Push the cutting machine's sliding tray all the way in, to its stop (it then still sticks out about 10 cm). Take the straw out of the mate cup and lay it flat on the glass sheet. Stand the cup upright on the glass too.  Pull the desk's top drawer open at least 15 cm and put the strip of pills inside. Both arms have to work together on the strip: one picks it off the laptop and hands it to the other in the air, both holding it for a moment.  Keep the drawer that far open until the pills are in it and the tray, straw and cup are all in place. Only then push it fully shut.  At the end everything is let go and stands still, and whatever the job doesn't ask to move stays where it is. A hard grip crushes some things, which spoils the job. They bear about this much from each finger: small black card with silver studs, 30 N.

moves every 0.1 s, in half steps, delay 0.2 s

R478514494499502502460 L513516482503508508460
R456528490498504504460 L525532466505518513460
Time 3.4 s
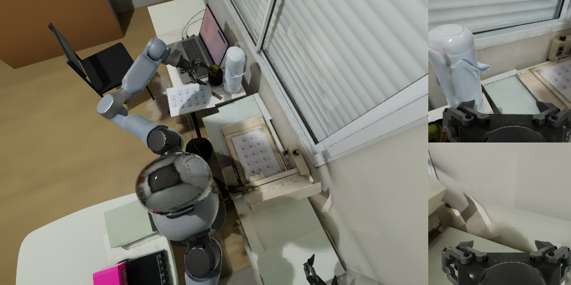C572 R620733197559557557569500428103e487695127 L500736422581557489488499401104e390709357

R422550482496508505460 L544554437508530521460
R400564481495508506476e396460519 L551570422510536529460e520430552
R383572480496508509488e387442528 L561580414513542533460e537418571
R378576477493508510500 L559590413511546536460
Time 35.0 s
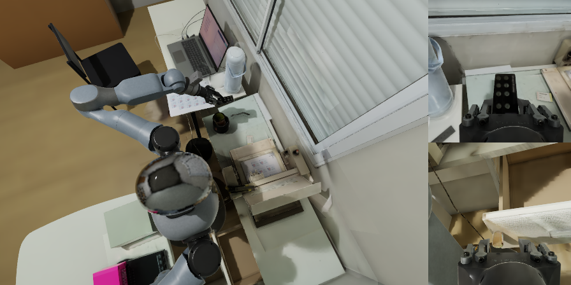C572 R499805197554574541534526410050e438663153 L526739383575566500508492401043e385677354

R598442425479484488500e499456521 L604452412495530491500
R622446430477484482500 L604452412495528491500
R623452437478482485500 L602454412495530491500
R628446455483482485508e488512506 L598454407496530489500
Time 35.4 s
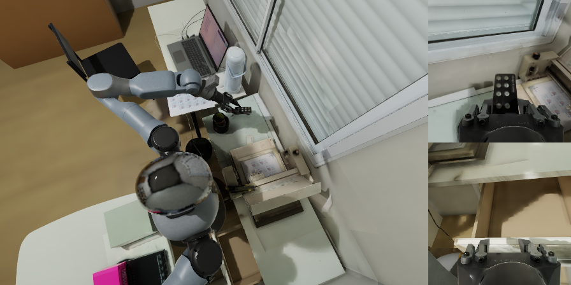C572 R520793182555575537545511411050e441655152 L547730363576561480485487402043e400681373

R628436468486486487508e475524510 L594458405495528491500
R632424488493492488506 L588462396499530488500
R628418510501492489500 L582464393502532486500
R621418525504490491500e500546482 L575468385518536477500
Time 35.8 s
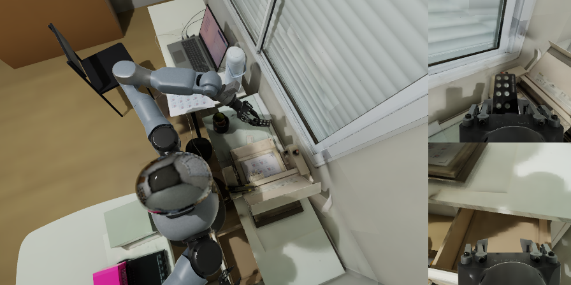C572 R543782175558574535552500414057e442657151 L564723344575556464465486407043e419684387

R616418527503492493500e493568481 L571470383528540469500
R620406533503494490500 L560476371531542468500
R613404541504492491500 L554480369531542468500
R599402552497484483500e525574467 L547484365531540468500
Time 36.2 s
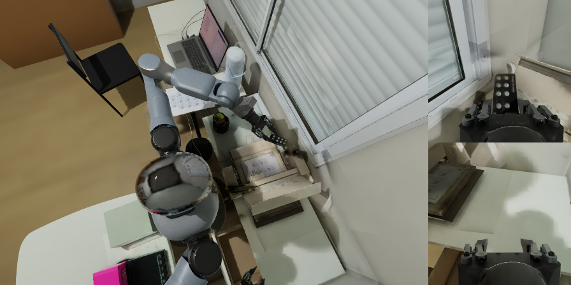C572 R569763182559569541556501417058e445668145 L581717316572548450438514423043e448685396

R587402555490476475500e517584473 L545488364528540469500e634480502
R572396568483466461500 L543488363528540469500e638468489
R558398572474456452500 L544488370531538468500
R541398582472454451500 L545486369531538468500
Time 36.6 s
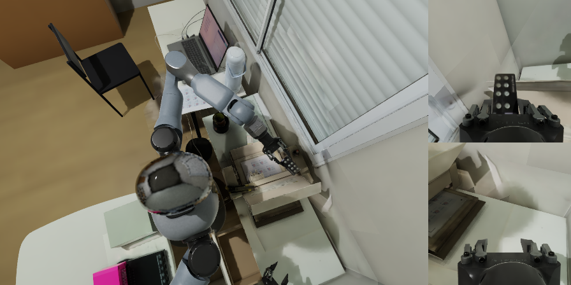C572 R585745192564562546568484428058e450677140 L589715290567545441426541447043e472683396

R534396585472454451500e533538478 L545488369530540470500
R531398588472454451500e545540475 L546488371530538470500
R532396586473454449500 L548488377527536471500
R526410575478460458500 L541488396523530475500
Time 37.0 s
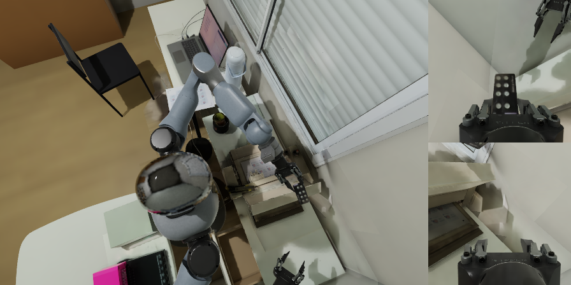C572 R593722211566548558573441465058e460683134 L598712258557545431429569486043e502676385

R522424561481468466500 L539490419519524478500
R519446540485478475500 L529492443514518485500
R513460528489484481500 L523494462510510489500
R507480512495492491500 L514496485505504494500
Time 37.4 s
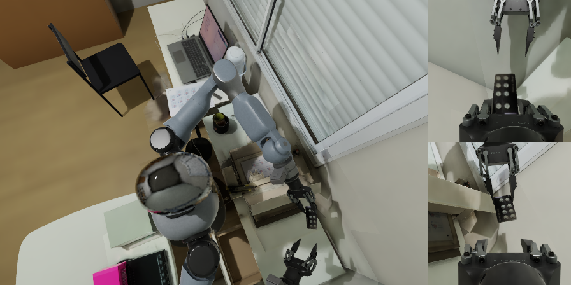C572 R597708223562541566563423489058e470686130 L604711242551546428438578506043e517670375

R503492504 L503496493
L504498502
hold
hold
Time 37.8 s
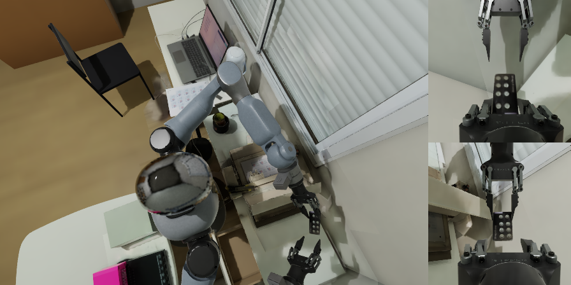C572 R598706224562541567561421491058e474686129 L605711240551547428439579508043e520669372

R510506516
R519514534504502502500
R519518538
R517520535
R520518527
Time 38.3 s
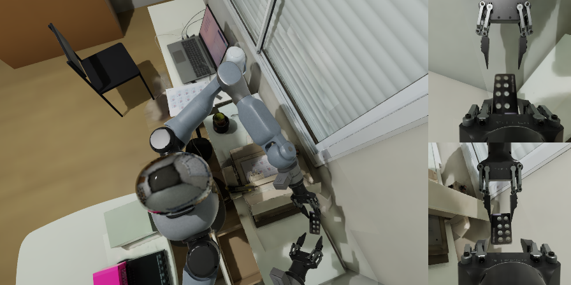C572 R601708229563540567561422489058e479685128 L605711240551547428439579508043e520669372

R519518525
R511510510499500502494
R502504501499500502494
R502500496500502500487
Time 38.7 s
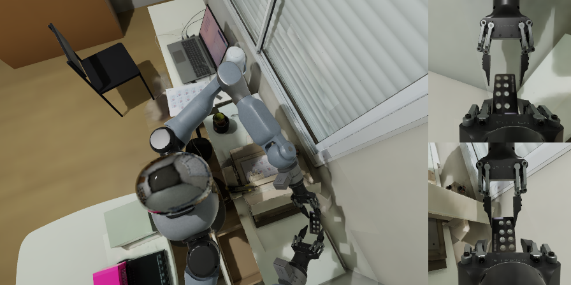C572 R604711234562540568562422490055e486684126 L605711240551547428439579508043e520669372

R501500498500500500487
R500502500500500500487
R501502498500500500487
R501502498500500500487
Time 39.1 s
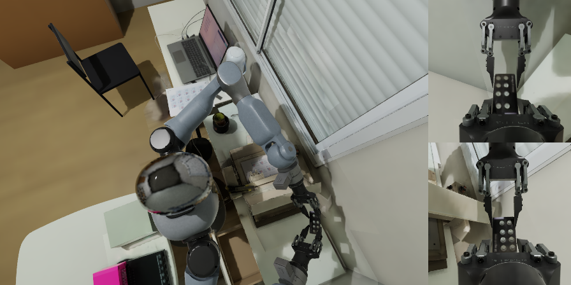C572 R604710234562540568562422490042e487684126 L605711240551547428439579508043e520669372

R500502500500500500494
R500502500500500500494 L500498500500500500523
R500500500500500500494 L500498500500500500523
R500500500500500500504 L500500500500500500518
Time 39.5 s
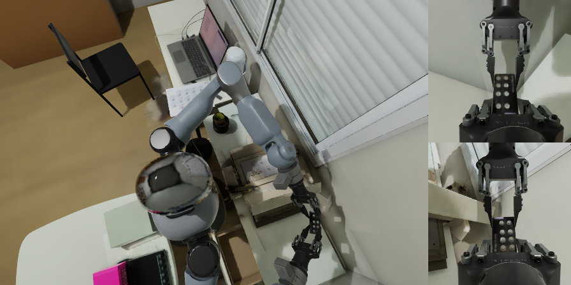C572 R605711234562540568562422490041e487684126 L605710240551547428439579508054e520669372

L500502500500500500505
L488490516
L475480533
R493516481505510509500 L467468546
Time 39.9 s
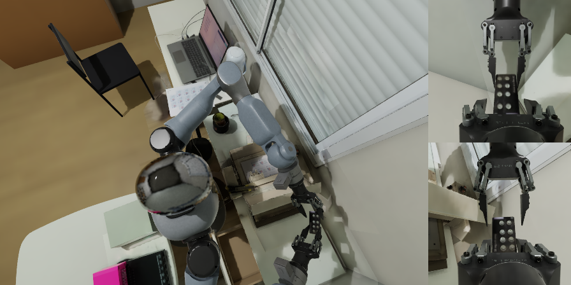C572 R605711234562540568562422490041e486684126 L605710242551547428439579508065e518668374

R489532464508518520500 L460466547
R478558439516530532500 L468470540
R475574423521540539500 L473478529
R469586412523544544500 L484490515
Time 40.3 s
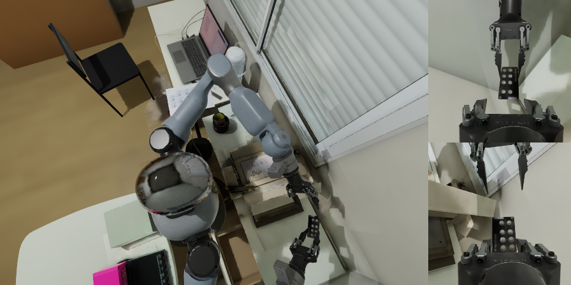C572 R603717226565544562569432476041e479684128 L599703251551547428439579508065e510667380

R467588411524544547500 L494496504
R468590405526548548500 L495502497
R468588405524548547500 L496502498
R458588411524548547500
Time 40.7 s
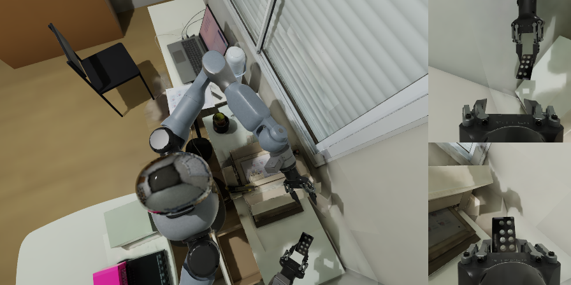C572 R597735207566557549573465441041e465682132 L597702253551547428439579508065e507666382

R452586419524548547500
R437590428515534534500
R426592431505522522500e453460528
R408594442498514517500e444460538
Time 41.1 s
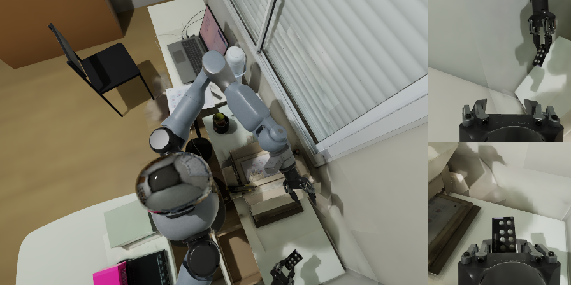C572 R585756188560571538555498417041e454679137 L597702253551547428439579508065e507666382

R399592452494510513500
R393590464497510512500
R390588470497508510500e434498555
R389588469497508510500e433510557
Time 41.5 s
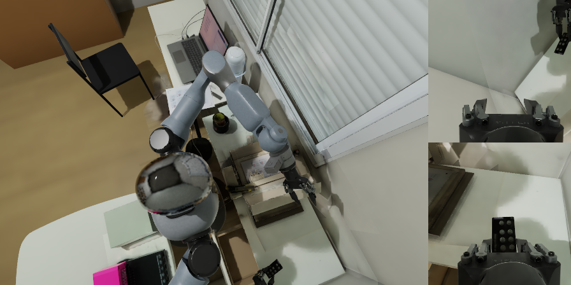C572 R564775179556577531550499413041e443674146 L597702253551547428439579508065e507666382

R394586467497510510500
R412596484497510512500
R426606498494512513500e478542518
R462616528497512512500e492584503
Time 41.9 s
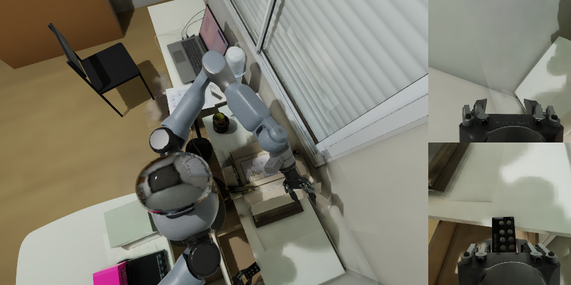C572 R544794173552582524544499410041e435679153 L597702253551547428439579508065e507666382

R489624546498514513500
R515614552499508506500
R527602542500506504500
R537592529
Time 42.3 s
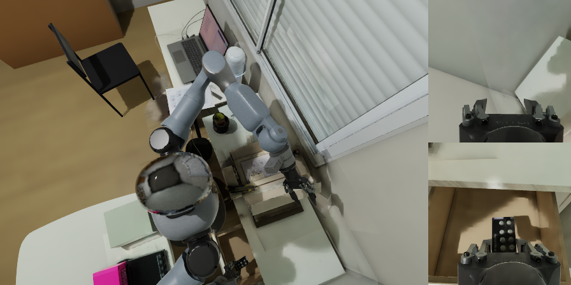C572 R541816180548586519537499407041e436693152 L597702253551547428439579508065e507666382

R547584522
R539568512
R530552508e538548490
R522540506e532534489
